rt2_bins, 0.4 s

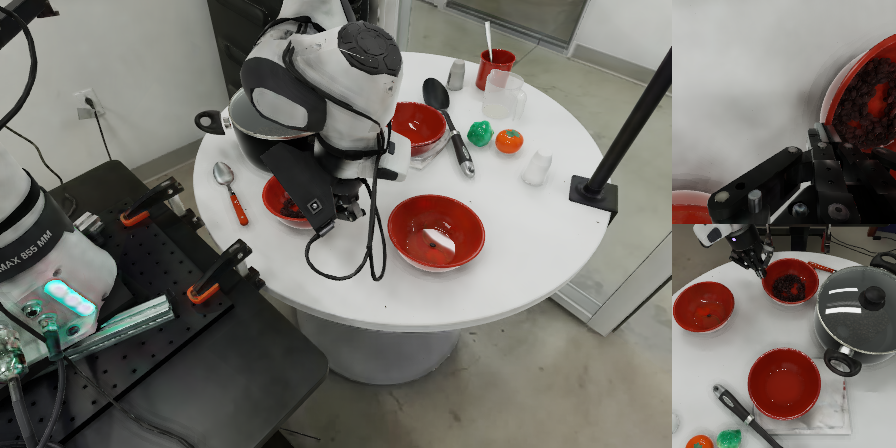R 383 -121 65, 4 28 -96, 16 95 28, 3. Camera 60 -468 576, 46 47 -75, 69 -72 -3

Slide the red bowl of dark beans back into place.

0 128 128 128 128 128 128 254
